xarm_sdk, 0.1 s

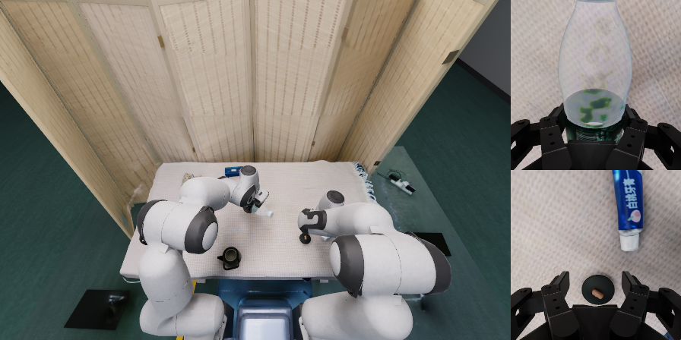R 394 -280 97, 3 3 -100, -84 -54 -4, 62. L 510 50 104, -1 -3 -100, -83 55 -1, 59. Camera -43 0 1138, 62 3 -79, 2 -100 -3
right.set_servo_cartesian([393.9, -279.8, 97.0, -177.5, 0.3, -57.1])
right.set_gripper_position(622)
left.set_servo_cartesian([509.7, 49.9, 103.9, -179.5, -1.4, -123.7])
left.set_gripper_position(589)

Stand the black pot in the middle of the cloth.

right.set_servo_cartesian([375.8, -235.9, 111.0, -177.1, 0.1, -59.1])
right.set_gripper_position(624)
left.set_servo_cartesian([499.6, 58.4, 118.7, -179.9, -10.9, -118.6])
left.set_gripper_position(195)
